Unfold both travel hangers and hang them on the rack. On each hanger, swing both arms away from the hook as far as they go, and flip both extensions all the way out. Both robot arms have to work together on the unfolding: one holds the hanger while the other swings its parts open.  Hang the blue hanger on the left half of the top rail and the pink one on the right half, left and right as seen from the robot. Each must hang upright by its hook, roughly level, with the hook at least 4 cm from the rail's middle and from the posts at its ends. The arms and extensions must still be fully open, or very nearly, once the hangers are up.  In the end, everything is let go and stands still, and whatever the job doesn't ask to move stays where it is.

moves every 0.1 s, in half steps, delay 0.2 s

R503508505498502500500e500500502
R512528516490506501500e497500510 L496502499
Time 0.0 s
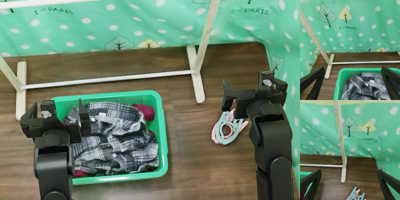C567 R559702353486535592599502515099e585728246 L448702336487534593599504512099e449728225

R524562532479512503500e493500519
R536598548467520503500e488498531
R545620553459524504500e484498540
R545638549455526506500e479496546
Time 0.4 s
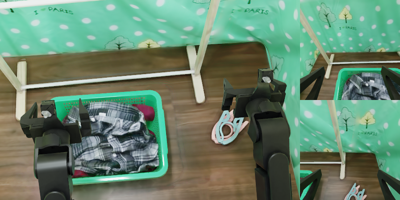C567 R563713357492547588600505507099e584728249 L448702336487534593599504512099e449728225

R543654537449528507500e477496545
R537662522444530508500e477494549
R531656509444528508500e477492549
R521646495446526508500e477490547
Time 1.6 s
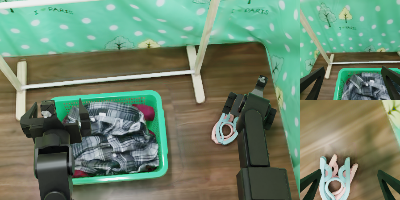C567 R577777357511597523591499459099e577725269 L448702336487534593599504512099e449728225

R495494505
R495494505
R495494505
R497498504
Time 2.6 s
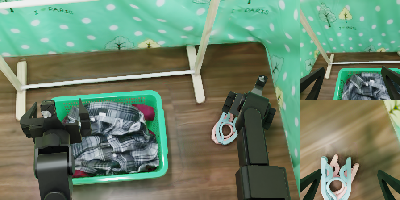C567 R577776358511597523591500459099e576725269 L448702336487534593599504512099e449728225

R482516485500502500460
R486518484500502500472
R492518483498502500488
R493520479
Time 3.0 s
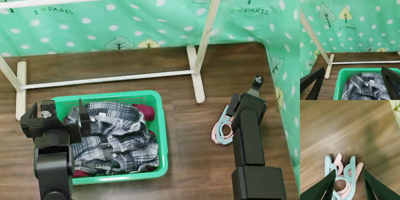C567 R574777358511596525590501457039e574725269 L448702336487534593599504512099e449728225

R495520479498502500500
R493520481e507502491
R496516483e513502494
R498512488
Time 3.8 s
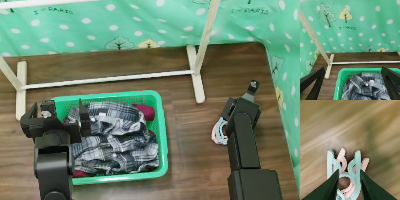C567 R571779356511596524590501456036e573725268 L448702336487534593599504512099e449728225

R507506493
R503504496
hold
hold
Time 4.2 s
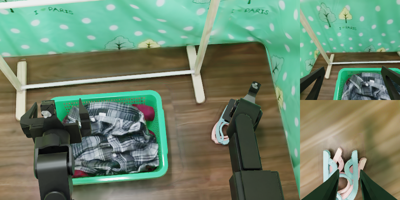C567 R572780355511596524590500456036e574725267 L448702336487534593599504512099e449728225

hold
R502506498
R504512499
R504516499
R505516497
R504514499
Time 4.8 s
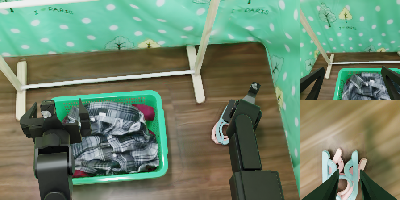C567 R572782354511596524590500456036e574725267 L447702336487534593599504512099e449728225

R502514500
R502508502
R502508502e511496510
R501508506e510496512
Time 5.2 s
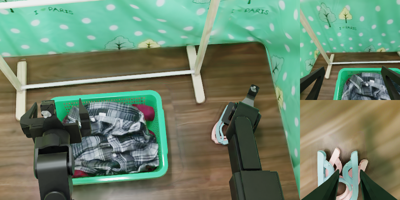C567 R572785354512597523590500456036e575725267 L447702336487534593599504512099e449728225

R505506505
R500500500
R500500500
hold
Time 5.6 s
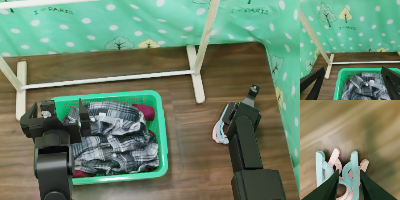C567 R573786355511596524590501456036e576725268 L447702336487534593599504512099e449728225

hold
R500500502500500500464
R500500502500500500464
R498500502500500500474
R498500502500500500474
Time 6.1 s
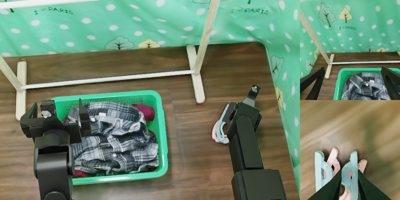C567 R573786355512596524590500456027e576725268 L447702336487534593599504512099e449728225

R498500502500500500474
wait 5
R495468493502498500490 L509494495502506498500
R492434489504496501490 L518486490505512497500
R479410495520488499490 L516480486506512499490
R465402505535480499490 L513478482506512499490
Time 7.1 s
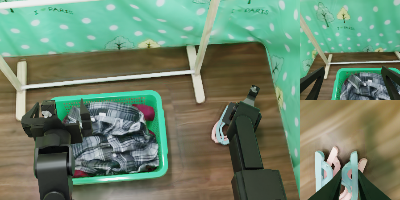C567 R572783351510597521590500457027e576726266 L450701336492533594600501508099e449728225

R444394498542472500490 L514478476506514501486
R433388490546468501490 L512474473508516501492
R419378486550464503490e520510434 L516472472508518499486
R411372485554460504490e524504445 L514472472508518501491
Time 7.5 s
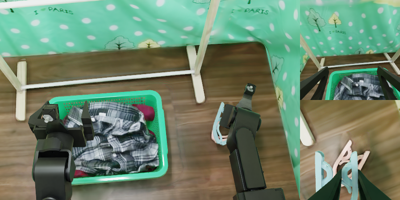C567 R564767350506590544597506475027e578728255 L455696333505528596600496496080e447727223

R411370483554458502490 L516472472508518501485
R424376481552460501490 L514474472508518501491
R420376480552460503490 L518474472508518501486
R421378476552460503490 L516474472508516501492
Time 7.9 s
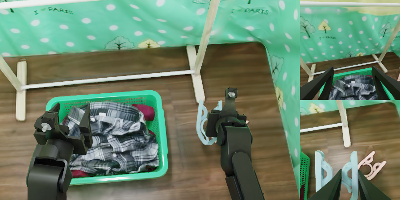C567 R545746348487570571599511507027e582729245 L461690329519522596598493482061e443726220

R419380474552460503490 L520472473508518499487
R419382472550460503490 L520474475508518501492
R421382472548460503490 L520476477508518501489
R423382473548460503490 L522478477506518501493
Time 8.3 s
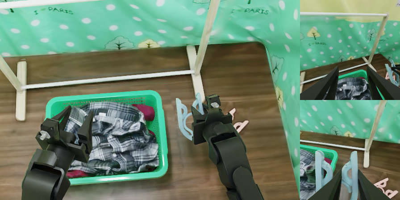C567 R528725344464542583592504538027e588728243 L466685324532515593595491469044e439725218

R426382477548464503490 L519480479506518501491
R432382482546466503490 L521478481508518501495
R432384480546466503490 L520480485508516501500
R436386479546468503490 L524476485508516499500
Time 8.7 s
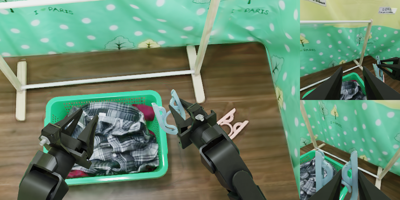C567 R513707339441518579579491561027e592726250 L471680321545509589589490456032e436723217

R439388477544468502490 L528476488508518501500
R437386475542468502490 L530474490508518501500
R439386475542470502490 L531472494508518501500
R437386473544468502490 L531476492508520499500
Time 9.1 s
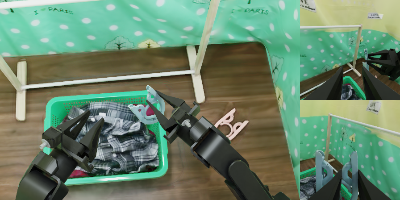C567 R499689336424497565563473573027e592723263 L475676319554503584584489447032e434723218

R464426481528480502490 L519486497506512503500
R491466495512496502490 L506500501501504504500e493498509
R503492492
R501492490 L499502504
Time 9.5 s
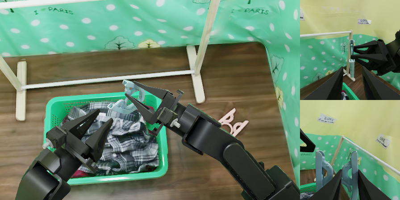C567 R491674333415485551552459575027e590720275 L480672317561498579579490439032e432722221

R501492490 L499502504
R501490492 L499504504
R501494494 L499502504
R501494494
R501494494
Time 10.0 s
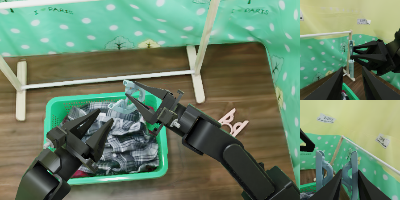C567 R491675333416486552553459575027e590720275 L480672317561498579579490439032e432722222

R501496496
hold
hold
hold
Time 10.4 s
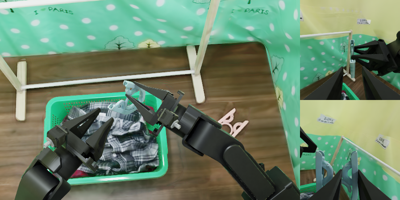C567 R491674333416485551553459574027e590720275 L480672318561498579578490439032e432722222

hold
L507500507
L512500514
L516498516
L511498510
L513496508501500496495
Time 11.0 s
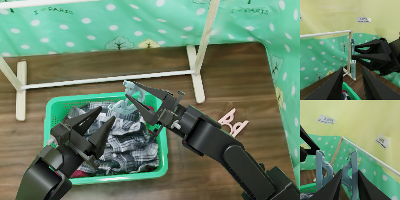C567 R491674333416485551553459574027e590720275 L481673320561500579579493439032e432722224

L515496510503500496495
L519492511
L518494513501500494500
L521490509501500492500
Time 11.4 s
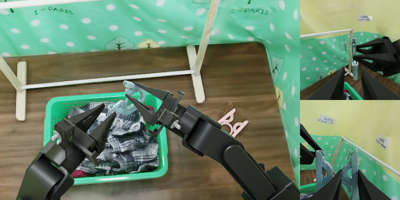C567 R491674333416485551553459574027e590720275 L482674321561502579579494439028e432722226

L518490505501502490495
L516492502501502492495
L512492502501500492492
L512490500501502492492
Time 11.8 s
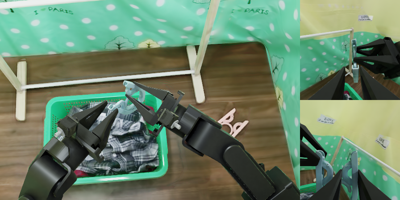C567 R491674333416485551553459574027e590720275 L482674322561502579579495439023e432722228

L512492500501500492492
L508490503501500492493
L506492501501500492494
L502496500501500496495
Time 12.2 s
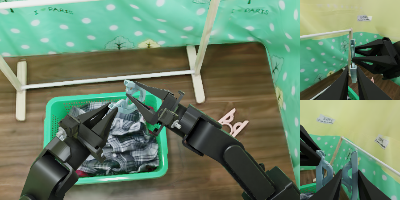C567 R491674333416485552553459574027e591720275 L484673322561501579579493439012e433722228

L504498501500500498495
L502498500500500498495
L502498498500500498495
L502498498502500498506
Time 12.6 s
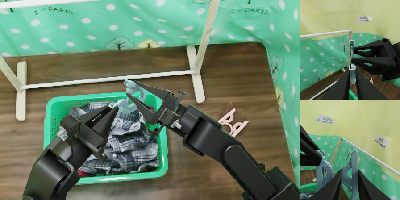C567 R492674333416485552554459574027e591720275 L484673323561501579579492439010e434723228

hold
hold
R496502497
R496502497
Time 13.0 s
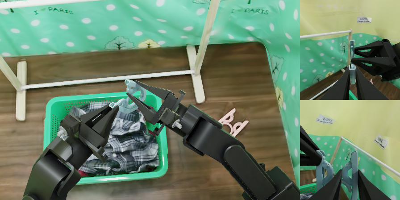C567 R492674333416484552554459574027e591720274 L484673323561500579579492439010e435723227

R496502497
R496502497
R496502497
R504506515487500508490 L489526490
R510510532473502516490 L477552480500500498500
R516512541467506521490 L468582471494498499500
R518508541466506523490 L466596469490498503500
R521502537470508524490 L474602470489498506500
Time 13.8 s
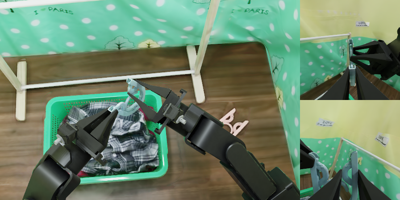C567 R493675335417484553555474579027e590721273 L483676319562491578578491438010e436723221

R521500535470508524490 L475606474491498509500
R519500533470506526490 L482612481489500506500
R518502531470506526490 L485616490489500506500
R516506529470506526490 L494614497489500506500
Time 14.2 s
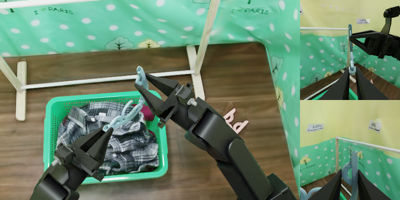C567 R497677341421484560560501580027e586724268 L480689315560489579579492439011e438723208

R513508524470504526490 L500614502487500504500
R513512524468504524490 L510606512490500501500
R513516522468504524490 L524600518490500499500
R513520520468504524490 L533592525492500497500
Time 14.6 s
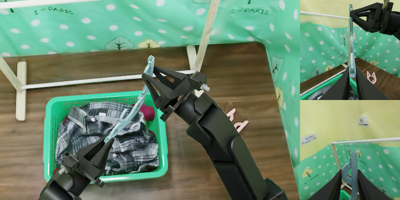C567 R501678345426484566560528575027e581726264 L480706316561491579579495439011e440723204

R511522520468504524490 L536584531494500497500
R511522520468504526490 L540568544
R509524520468504526490e480504487 L544558549
R508528517468504524490e486504488 L545548551498502500500
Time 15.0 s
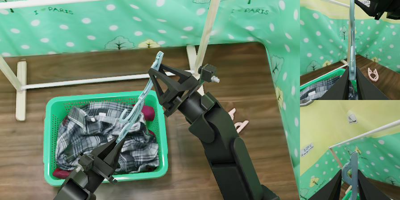C567 R504681349430486570555552565027e576727261 L487721322560492579579492439011e446726209

R506532513469502522490 L547542553
R505534511466502523490 L548530557498500498500
R505534511466504523490 L546520561
R503524507480502515490e497502495 L527514538498500498514
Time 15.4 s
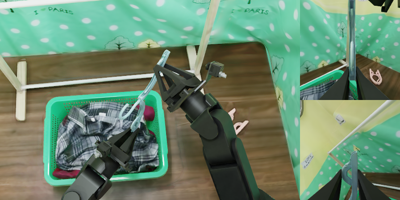C567 R506685351434491575546573550027e573728258 L496727332560490579579492439011e451728219

R499514504491500507490e512500504 L508512513498500500512
R496512501 L498514498498502502508
R499506504 L501510496
R499504504 L499510496
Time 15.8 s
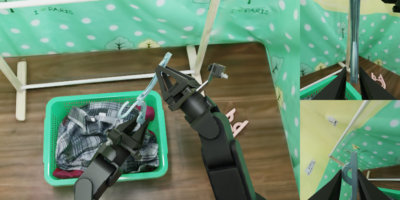C567 R507687352435492576541580543027e571729256 L499728337560490580579491440021e454729225

R499504504 L499508496
R499504504 L488492484495500505500
R500504502 L476476472493500507500
R500504502 L463452462497500506500
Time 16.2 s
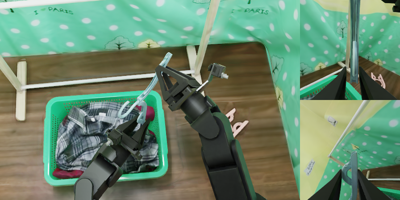C567 R507688352435493576541580543027e571728256 L500729337560493579579490439021e454729224

Re526496514 L453454461497500508500
Re526496514 L460472472501500508500
R500500500505500495490 L468490483505498509500
R500494502 L477504491501498506500
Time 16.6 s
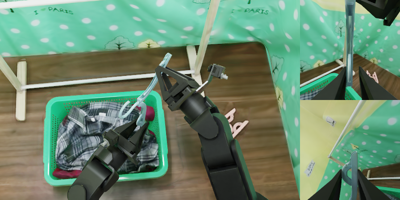C567 R507689352435494576541581542027e573728257 L497721332562495579578489438021e454729220

L479508491499498506500
L479506491
L479506491
L481504493
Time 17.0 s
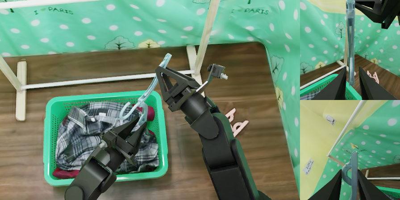C567 R507689352436494576542580542027e574728258 L497721332562495579578489438021e453728219

L488502496
L496498497
L498500500
hold
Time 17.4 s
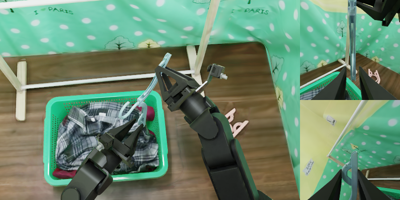C567 R507688352436493576542580543027e574728258 L495721331561496579579491439021e451728218

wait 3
L503500505
L509500507
L513500510
L518498513
L520496513
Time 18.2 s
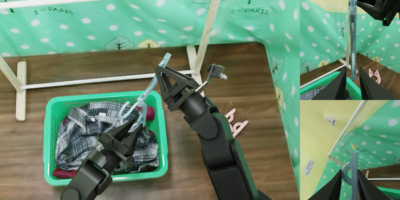C567 R507688352436493576542580543027e574728258 L494721331561497580579491439021e451728218

L518494513503502496492
L519494511503502496492
L519498509501502496488
L519498509501502496491
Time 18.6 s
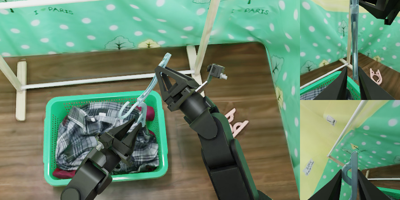C567 R507688352436493576542580543027e574728258 L494722332560497580579492440013e451728219

L517498509501502496493
L513498508
L511498506
L509496505
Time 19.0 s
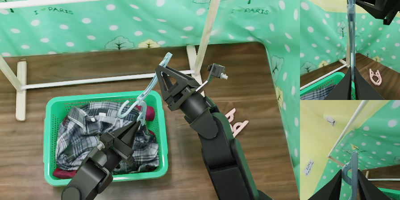C567 R507688352436493577542580543027e574728258 L495721332561496579579492439004e451728219

L509496505
L508496503
L508496503
L508496503
L508496503
L508496503
L506496503
L506496503
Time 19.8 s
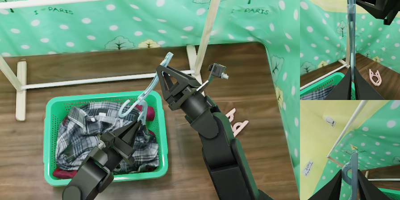C567 R507688353437493577543580542027e574728258 L495722332561496579579492439004e451728219

R500514500487500508490 L494494487507500495497
R502524502475500517490 L484492473512498490497
R498526500470500524490 L471494460514498488497
R491530493470500524490e482504481 L466496455514498490497
R490534488470500524490e490504482 L464496456513498494497
R486536484473498520490 L462494454513500496497
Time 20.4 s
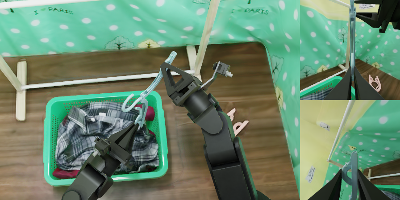C567 R510691355440498580531591526027e571728257 L492720328558482579579489440004e451728215

R486540484471500520490 L462490454513500496497
R490538486468502524490 L460484456515500494497
R490536486468500524490e490502482 L464480458515500494497
R490534484470500524490e500502486 L464480458515500496497
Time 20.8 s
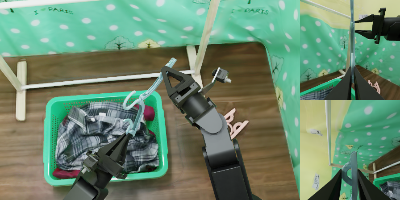C567 R510698355441504580518598508027e568729254 L487718321555470578579488440004e450727209

R488520484484496510490 L478488471508502501517
R488510486493498503490 L484494482501502504517
R492502489 L488494486501502506514
R497498493 L488494486503502507500
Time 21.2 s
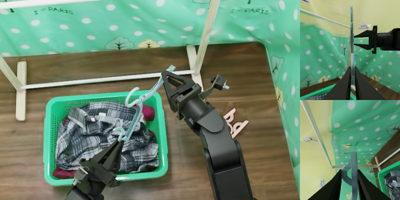C567 R509702353440510579508599494027e567729253 L485716318553463576579489440018e448726206

R499500496 L488494486
R499500496 L488496488
L490500488
L490482488486502512500
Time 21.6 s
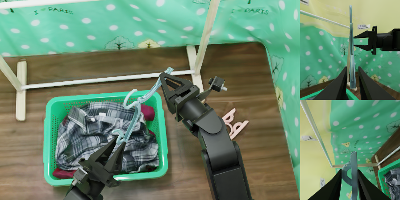C567 R508702353440509579508600494027e567729252 L484715317554463575579491439019e447725206

L486460488473502520500
Re527498512 L482428485478502525505
Re534498515 L484424488478504527505
R504502501503496494490 L486428486478504527505
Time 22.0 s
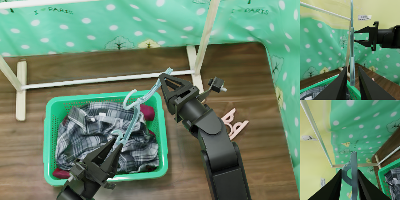C567 R508702353441508580505600493027e567729252 L482711316559484579579488439021e442723203

R507498505 L486428488480504527500
R503496505 L493444493494504515500
R503496505e519498511 L500460502509502505500
R504496503e519498511 L499490506
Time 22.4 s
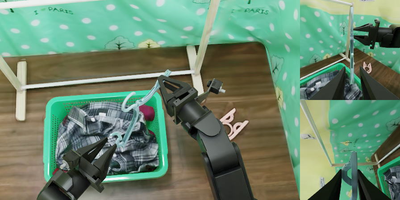C567 R507703352439510579508600494027e570729253 L480701313562508578578490439025e435721203

L497496506
R496498497 L497498506
R496498499 L497498506
L497496506
